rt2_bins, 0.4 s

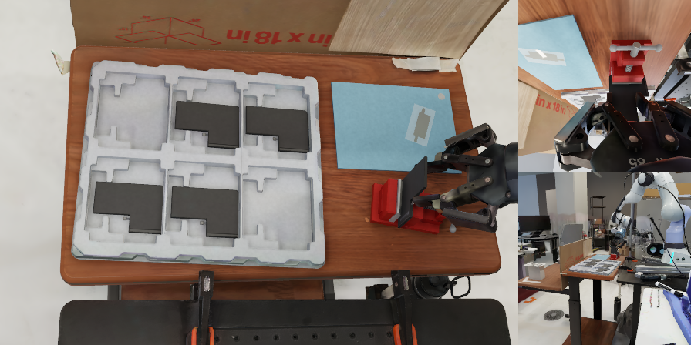R 453 -178 76, 16 69 -71, -97 23 0, 43. Camera 148 200 851, 38 -19 -91, -9 -98 16

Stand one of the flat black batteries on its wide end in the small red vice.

0 128 128 128 128 127 128 25
